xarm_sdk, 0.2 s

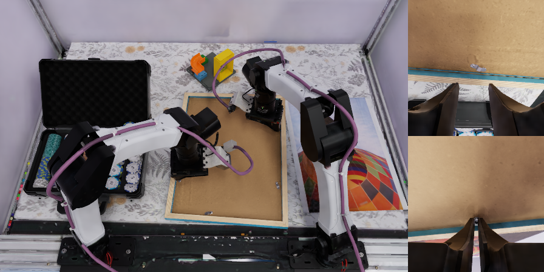R 372 -195 47, -2 -9 -100, 96 -30 1, 7. L 218 89 51, 0 -5 -100, -100 -5 0, 37. Camera -186 -5 929, 51 3 -86, 2 -100 -2
right.set_servo_cartesian([371.8, -195.3, 46.9, 179.4, 5.2, 72.8])
right.set_gripper_position(70)
left.set_servo_cartesian([217.9, 89.4, 50.6, 180.0, -3.1, -87.3])
left.set_gripper_position(359)

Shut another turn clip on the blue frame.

right.set_servo_cartesian([371.8, -195.3, 47.1, 179.5, 5.3, 72.8])
right.set_gripper_position(0)
left.set_servo_cartesian([214.4, 85.2, 44.2, 179.5, -3.4, -87.5])
left.set_gripper_position(366)
